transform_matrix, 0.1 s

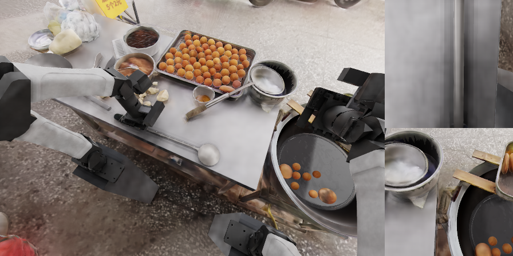R 336 -298 512, 72 1 -69, 1 -100 -1, 73. L 208 252 306, -1 -26 -97, -100 -2 2, 42. Camera -13 -90 946, 41 19 -89, 42 -91 0
right matrix: 0.689 0.008 0.725 0.336 -0.002 -1.000 0.013 -0.298 0.725 -0.010 -0.689 0.512; gripper: 0.073
left matrix: 0.026 -1.000 -0.015 0.208 -0.967 -0.022 -0.255 0.252 0.255 0.021 -0.967 0.306; gripper: 0.042

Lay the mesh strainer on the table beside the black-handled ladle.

right matrix: 0.690 0.008 0.724 0.336 -0.002 -1.000 0.013 -0.298 0.724 -0.010 -0.689 0.512
left matrix: 0.029 -0.999 -0.019 0.209 -0.968 -0.023 -0.252 0.249 0.251 0.025 -0.968 0.335
